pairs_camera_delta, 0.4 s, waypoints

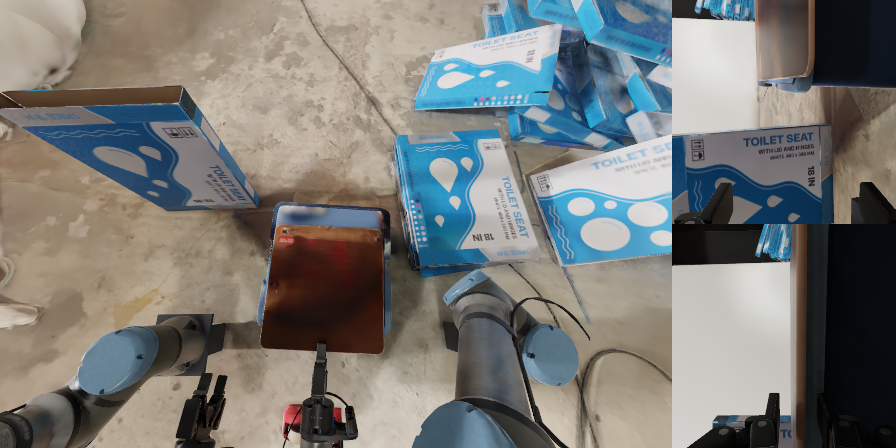R -36 310 602, 5 -95 32, 0 32 95, 30. L -276 345 554, 5 -82 57, -2 57 82, 88. Camera 968, 0 -33 -94

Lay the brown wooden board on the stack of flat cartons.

R: position x=+1 y=-19 z=+6 rotation rx=-0.6 ry=-0.5 rz=+0.2 grip=-6 | L: position x=+0 y=+0 z=+0 grip=-1
